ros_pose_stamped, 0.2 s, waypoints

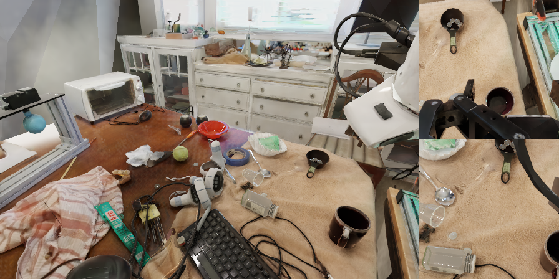R 255 76 291, -9 -66 -75, -99 16 -2, 88. Camera 377 526 514, 45 -73 -52, -85 -52 -1
pose: {position: {x: 0.2545, y: 0.0762, z: 0.2911}, orientation: {x: 0.602, y: -0.715, z: 0.237, w: 0.264}}
gripper: {position: 0.0884}

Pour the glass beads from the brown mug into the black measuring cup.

pose: {position: {x: 0.2545, y: 0.0820, z: 0.2868}, orientation: {x: 0.606, y: -0.717, z: 0.223, w: 0.261}}
gripper: {position: 0.0880}
